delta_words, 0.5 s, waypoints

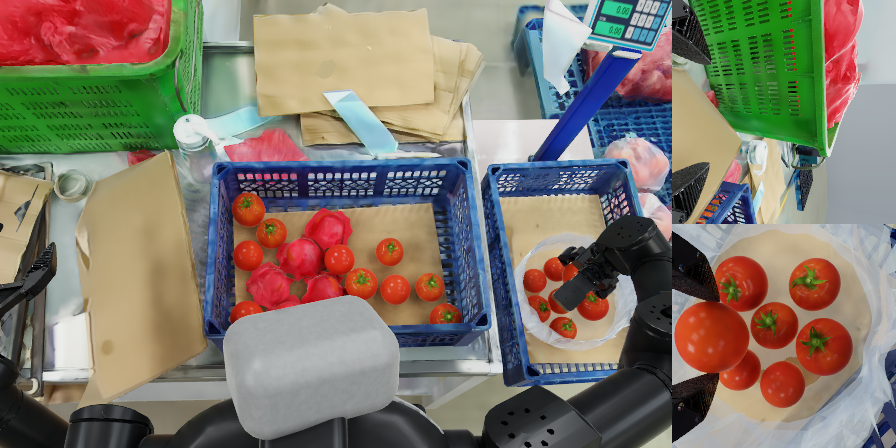R 559 1281 402, 12 98 13, -66 -2 75, 71. L -487 888 356, 33 26 91, 94 -1 -34, 92. Camera 1397, 1 92 38, 100 -1 0

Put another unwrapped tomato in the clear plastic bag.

R right 2 down 16 away 2 tipaway 0 close 3
